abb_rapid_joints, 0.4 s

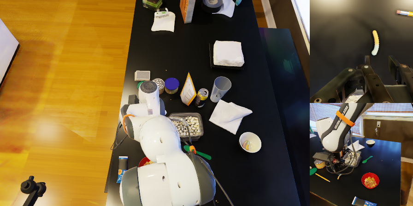R joints 27 40 -1 -102 3 142 98, 587 288 93, -2 2 -100, 96 28 -1, 32. Camera 183 132 1138, 44 13 -89, 29 -96 0
MoveAbsJ [26.5,39.6,-0.7,-102.3,2.6,141.6,98.2], vmax, fine, tool0;
g_MoveTo 31.6;

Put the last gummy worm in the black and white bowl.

MoveAbsJ [28.7,42.4,-1.9,-100.2,2.0,142.8,102.2], vmax, fine, tool0;
g_MoveTo 31.8;
